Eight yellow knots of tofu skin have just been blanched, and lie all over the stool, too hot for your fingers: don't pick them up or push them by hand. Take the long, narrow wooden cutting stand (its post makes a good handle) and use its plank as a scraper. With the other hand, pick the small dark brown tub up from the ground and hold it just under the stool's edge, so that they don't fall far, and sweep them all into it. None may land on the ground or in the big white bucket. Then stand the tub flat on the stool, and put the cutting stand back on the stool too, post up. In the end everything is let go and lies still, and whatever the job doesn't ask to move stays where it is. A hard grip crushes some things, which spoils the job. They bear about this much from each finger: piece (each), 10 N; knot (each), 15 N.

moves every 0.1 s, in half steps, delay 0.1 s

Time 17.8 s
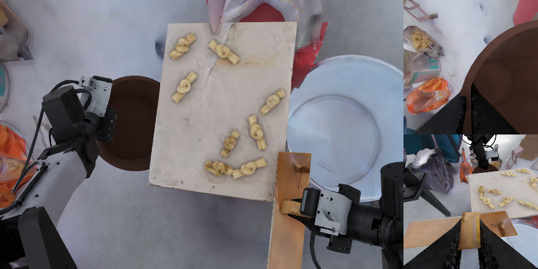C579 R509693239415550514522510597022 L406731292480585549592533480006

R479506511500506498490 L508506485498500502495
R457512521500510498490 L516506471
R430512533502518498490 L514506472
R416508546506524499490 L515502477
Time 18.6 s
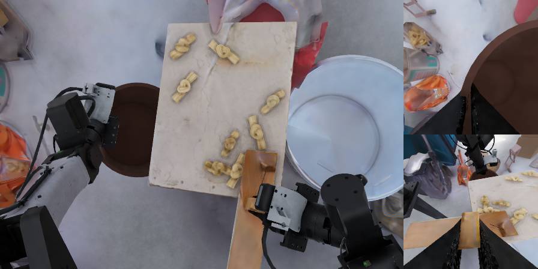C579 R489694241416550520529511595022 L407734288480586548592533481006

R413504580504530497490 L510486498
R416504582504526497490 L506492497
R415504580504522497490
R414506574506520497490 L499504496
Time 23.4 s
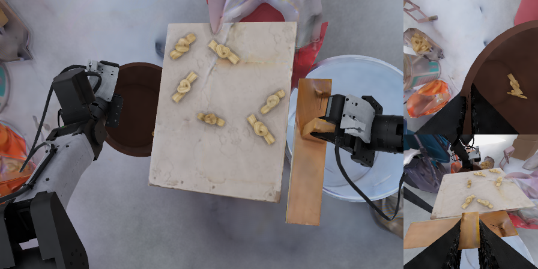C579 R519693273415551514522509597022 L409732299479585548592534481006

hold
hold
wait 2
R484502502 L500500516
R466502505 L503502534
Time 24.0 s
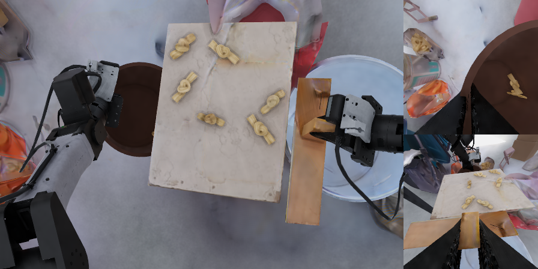C579 R518693273415550514522509597022 L409732300479585548592534481006

R453506507 L503500530
R441510509 L504500514
R439516510 L501502494
R441522509 L498504488
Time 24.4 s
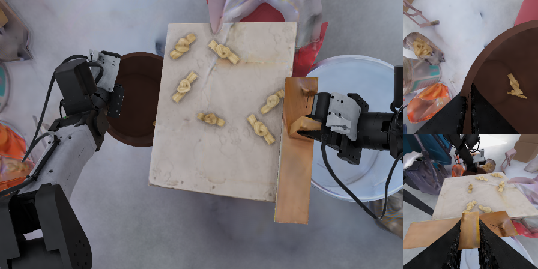C579 R510692274414549513519509598022 L410732305479584551592534481006

R433524510497506494490 L498504490
R421526514497506494490 L498504490
R411526516497508492490 L499502492
R406526519499510492490 L497500494
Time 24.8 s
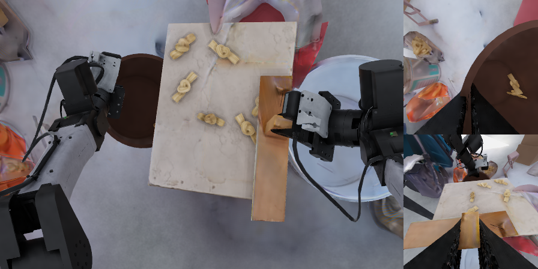C579 R498692275413547510517510598022 L410733304480585549592534480005

R406524523499512492490
R407524527499512492490
R406522531498514490490 L496496503
R406522533498514490490 L496496503
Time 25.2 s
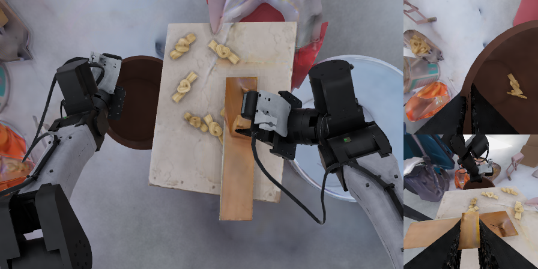C579 R483692275412547509515510598022 L410733303480585548592533480005

R406524531498516490490 L498496502
R405524529501516492490
R407524529501516492490
R405524529501516492490
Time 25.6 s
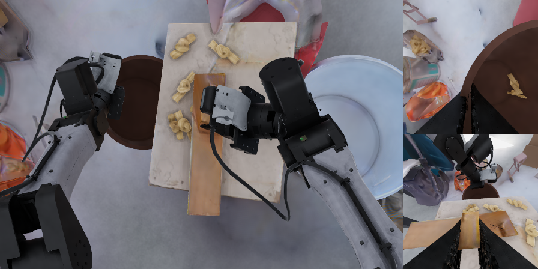C579 R468692278413548509515510598022 L410733304480585548592533480005

R405524529499516492490
R405524527499516492490
R411526526499516492490
R417526525499516492490
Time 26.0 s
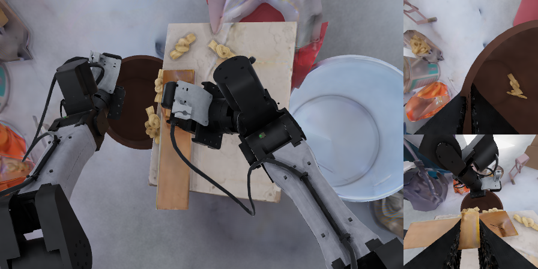C579 R454692280413548509515510598022 L410733304480585548592533480005

R447526520499516492490
R476526516499516492490
R522522509499516492490
R550514510503516493490
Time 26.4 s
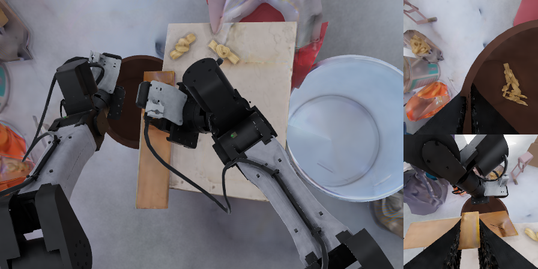C579 R445694280413549508515511598022 L410733304480585548592533480005

R593512500503516495490
R632510490501514494490
R656510488501514492490 L495496519
R662510489501514492490 L492494538
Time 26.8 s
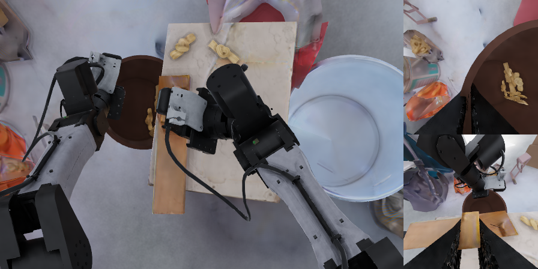C579 R460694277413548509516510598022 L410733304480585548592533480005

R659510481499512492490 L487492559
R654510472499508494490 L484498567
R637508470499506494490 L487510559494500499495
R623508471499504492490 L490518550490500498495
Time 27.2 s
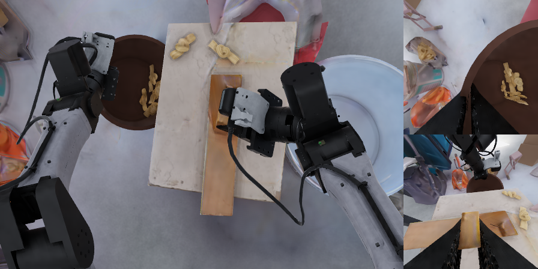C579 R484694277413548513520510597022 L407727317478582553592536482005

R586508493499502492490 L492522540488500498495
R557508513499500492490 L491522536488500498495
R537506553499498492490 L496524515488500498495
R526508591499498494490 L500524498490500498495
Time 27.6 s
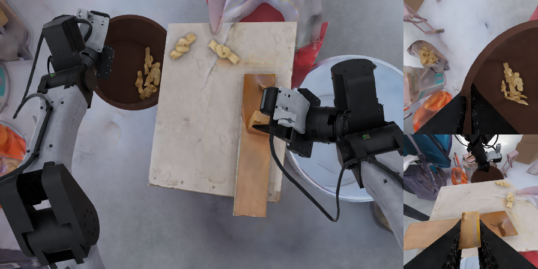C579 R495694279414549512520511597022 L405727326478582553592536482005

R522510600501496496490 L502526486490500498495
R519508582501496496490 L502524486490500498495
R510508537497496496490 L503522491491500497495
R504508510497496496490 L501520494494500499495
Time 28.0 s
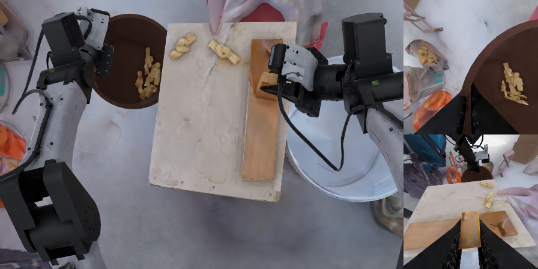C579 R498694296414549512520510598022 L405728325479584550592535481005

R501508494 L501516496
R501508496 L501512496
R500508498 L500504498
R498508498
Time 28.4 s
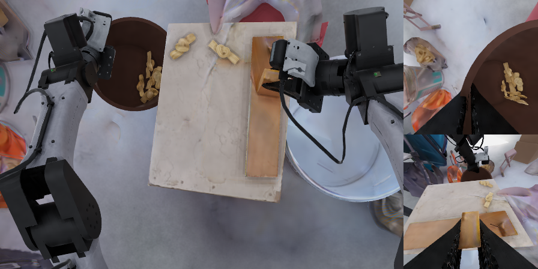C579 R499694295414550511518510598022 L405730324479585548592534480005

R500506500
R500506500
R502506502
R502506500
R502506500
R502506500
R500506500
R502506500
R478506503500498498490 L500498498
R454506505 L501496496
R427506509500494498490 L501496496
R404506509500492498490 L501496496
R394506508500492498490 L501496496
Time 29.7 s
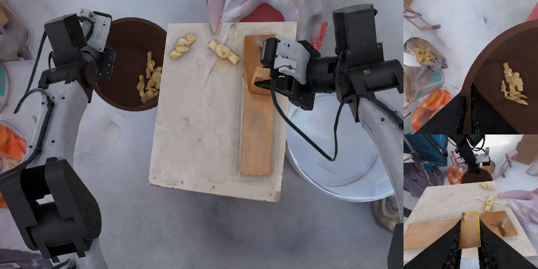C579 R491694296413549508515510598022 L405730324479585548592534480005

R398508508 L499496496
R402506509 L501498496
R405508511 L501498496
R405508511499504496490 L502496498
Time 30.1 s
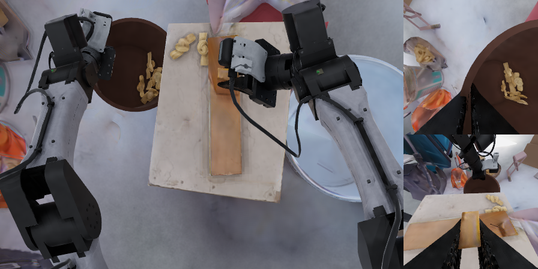C579 R475694296413549504510510599022 L405731324479586547592533480005

R403508511499506496490 L498490502
R403508511499506496490 L499486506
R403508511499506496490 L499486506
R408508510499508496490 L499486506
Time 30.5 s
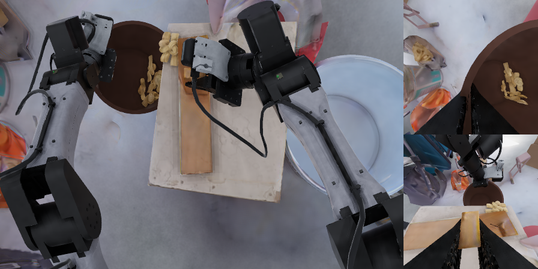C579 R460694297413549503509510599022 L406732323479586547592533480005

R414508509499508496490 L499486506
R446510506499508496490 L499486506
R471510507499508496490 L499488504
R515510506499508496490 L499488504
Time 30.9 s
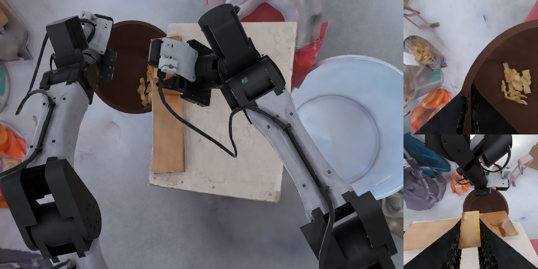C579 R450694297413549503509510599022 L405732323479586547592534480005

R541510506499510496490 L499488504
R583510501499512496490 L499490504
R617510496499514494490 L499490504
R646510500501516492490 L500490502
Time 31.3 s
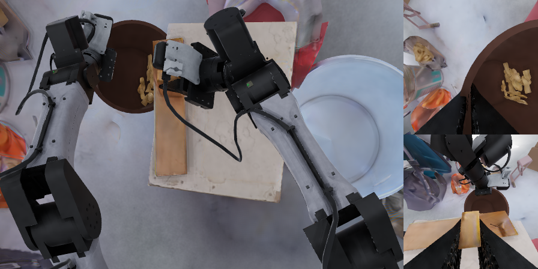C579 R456694295412547504509510599022 L405732323479586547592534480005

R658508504499518492490 L500490502
R660508501499518492490 L500490502
R655508496498516490490 L498494502
R648508487498514490490
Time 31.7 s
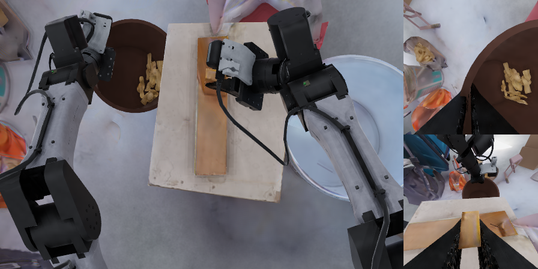C579 R479694296412547510516510598022 L405730324479585548592534480005

R643508482498512490490
R624506477496510490490
R604506478496508490490
R565506476496506490490
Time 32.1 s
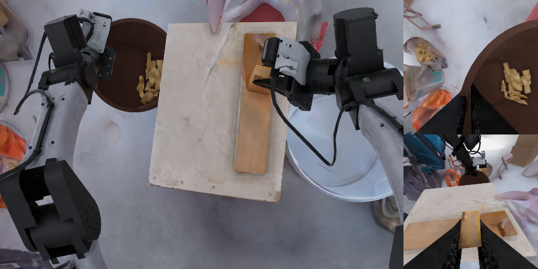C579 R497694297413547514521509597022 L405730324479585548592534480005

R535506476496504490490
R517506477496502490490
R513506480496502490490
R513506480496502490490
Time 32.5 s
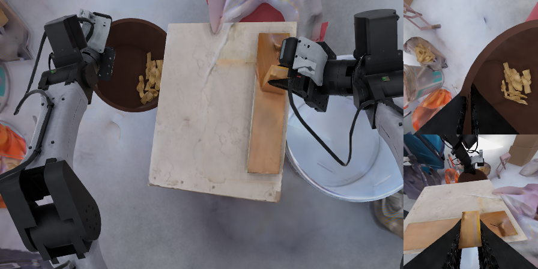C579 R501694296413547515522509597022 L405730324479585548592534480005

R513506480496502490490
R512506484496502490490
R509506491497504492490
R508504497497504496490
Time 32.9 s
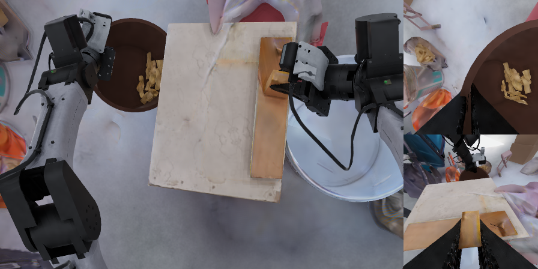C579 R502694294414549514522509597022 L405730324479585548592534480005

R506504499
R503504504
R503504504
R503504504
R503504504
R503504504
R503504504
R503504504
R503502504
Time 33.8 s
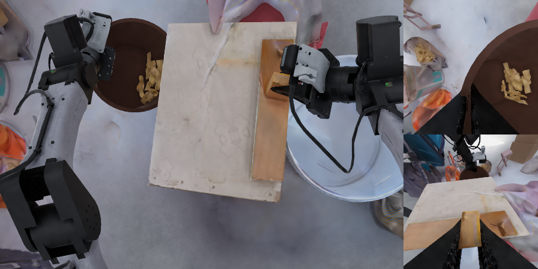C579 R502694293414550515522509597022 L405730324479585548592534480005

hold
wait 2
R500498502500500498531 L478506499498500490495
R500496502500500498531 L453510497497500482495
R526488496500500500528 L429508497495502470495
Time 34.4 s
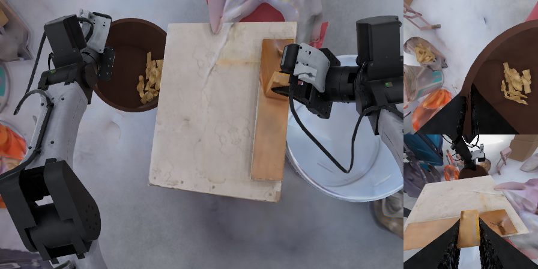C579 R504696293417553516526512596050 L404729324481585549593532480005

R543472491507494505505 L411516490492502463495
R574448478511490508507 L433512472489502465495
R596428467516486510505 L473510454481506467495
R598398452520482511507 L519482442477510467495
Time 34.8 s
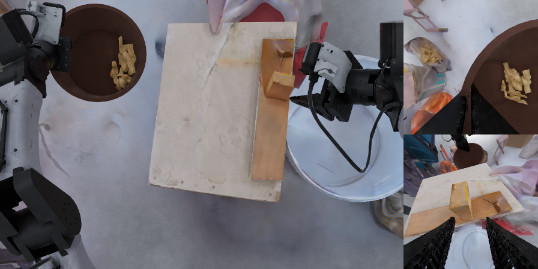C579 R518699292420557517533519593058 L384720325486584552596524488005

R591372447525480514505 L549440452481514467495
R564364454529478516506 L554402457487512466495
R542370459531476517500 L542362459493510469495
R508398472527478518500 L536330460498508472495
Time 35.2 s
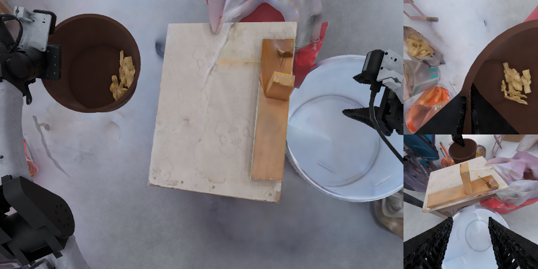C579 R537689285421559517533518593065 L389714320497589545598512482005

R483420484525480518500 L531316455500506472495
R469432495525482518500 L545330440495504470495
R468434503527484516500 L565356423490504465495
R469434509529486516500 L605416409483504466495
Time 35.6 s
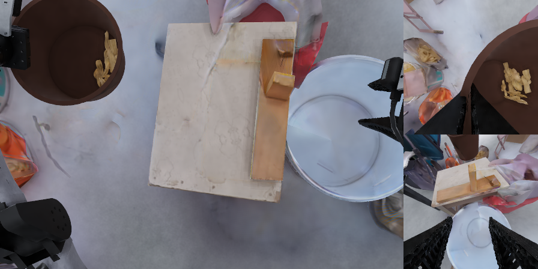C579 R539687281420558513530520593065 L389683319501585553598510482005

R472434513529488516500 L638452401479504469495
R474440512527488516500 L657472407482502474495
R477452508521492515500 L667468442500504484495
R483470505512494512500 L660478465508502489495
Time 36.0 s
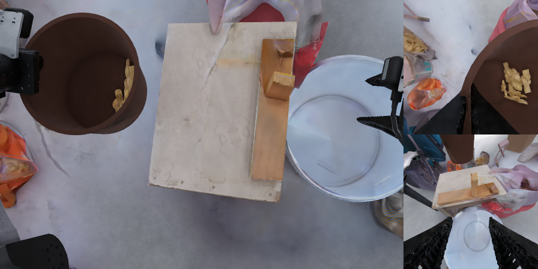C579 R537681283417554515525511596065 L409678302510590542598498480005

R490488502505498507500 L648496465507498491495
R496498501 L634502463503494493495
L630502462503492493495
R500504500 L620502465503492493495
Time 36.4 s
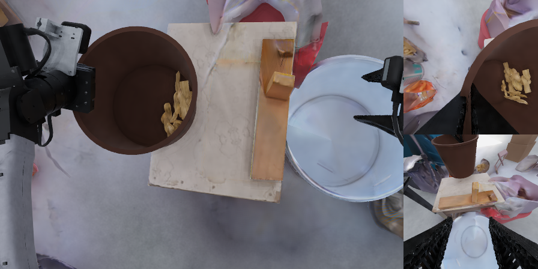C579 R535679283415550516523509597065 L432678295512590543597498477005

R502504500 L612502464503492493495
R502506500 L579514475501492494495
R502506500 L552526484501490494495
R502506500 L525540494499490494495
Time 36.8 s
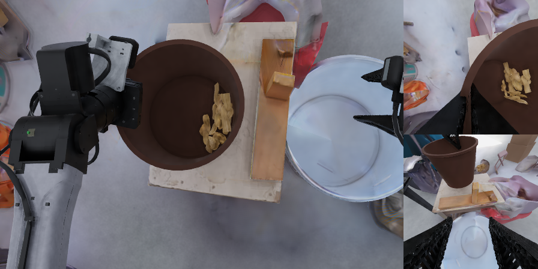C579 R535679283415550516523509597065 L446678291512589544597498477005

R502506500 L512546498499492494495
R502504500 L510544500501496494495
R502504500 L514546502501498494495
R502504500 L514532502501498494495
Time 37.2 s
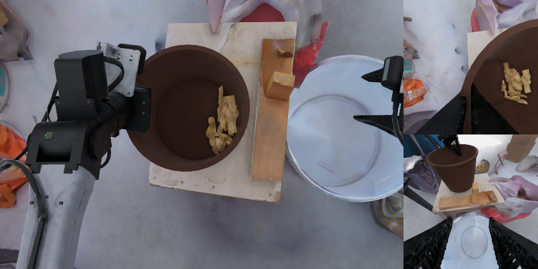C579 R535679283415550516523509597065 L447686290511589544598498480005

R500504500 L512520502
R502504500 L510518498499500496538
L510518496498500498538
L509518493496500499525
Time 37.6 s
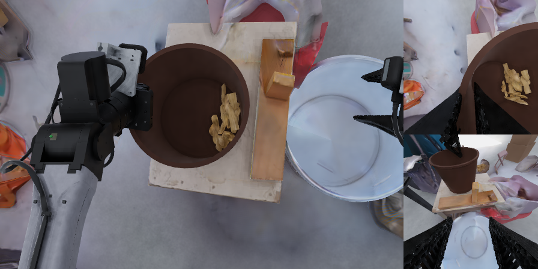C579 R535679283415550516523509597065 L447685292512587548598497481041

L509526482490500498500
L509528480488502498500
L507524483490502500500
L503500477492502499500
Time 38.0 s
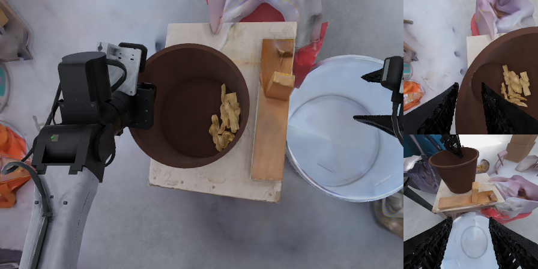C579 R535679283415550516523509597065 L448686292512587548598497481042

L499478470492502499500
L491444457494502499509
L486414448496502501509
L475390445500500500509
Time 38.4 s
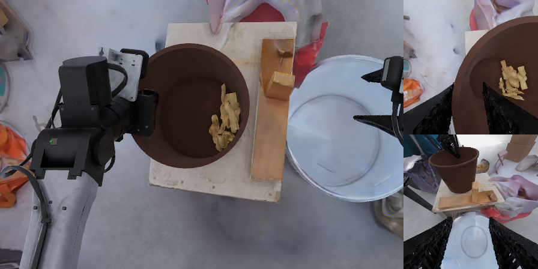C579 R535679283415551516523509597065 L448683286513589544598495481050

L470384448
L464404451
L463428455494502501500
L474462466492502501500
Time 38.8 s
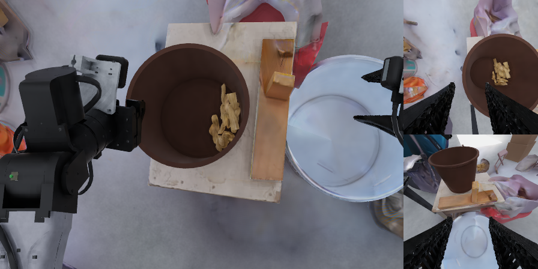C579 R535679283415551516523509597065 L445666281513587548598496482054

L484482476492504501500
L489490483494504501500
L488488490
L489486496
